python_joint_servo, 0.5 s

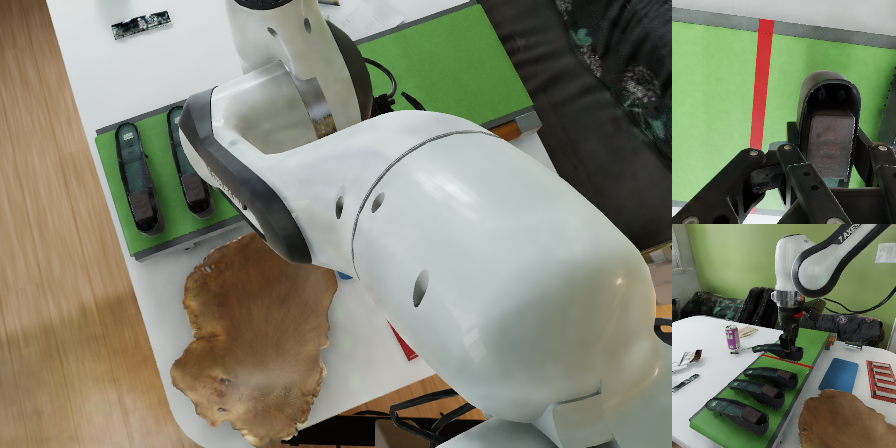R joints 9 30 14 -103 -11 136 -2, 613 245 136, 3 -1 -100, -50 86 -2, 40. Camera 298 178 854, 24 0 -97, 5 -100 1
arm.servo_j([0.161, 0.532, 0.249, -1.800, -0.190, 2.368, -0.034])
arm.gripper.move(0.040)

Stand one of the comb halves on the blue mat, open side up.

arm.servo_j([-0.041, 0.316, 0.337, -2.029, -0.129, 2.351, -0.677])
arm.gripper.move(0.000)
